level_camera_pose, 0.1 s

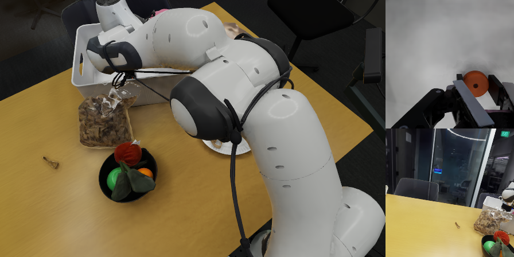R -231 739 632, -4 100 6, 1 6 -100, 34. Camera 763, 0 87 49, 100 0 0
R442685408496600506501506400034

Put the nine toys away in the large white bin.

R442685408496600506501506400005
